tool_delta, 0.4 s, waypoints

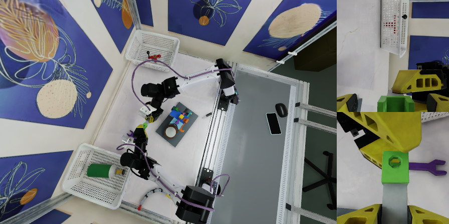R -114 676 112, -41 55 -72, -83 9 55, 18. L -149 675 70, 0 22 98, 2 -98 22, 57. Camera 847, -1 97 23, 100 1 0

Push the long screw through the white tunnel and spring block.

R500500500500500500482 L498501500499499500495
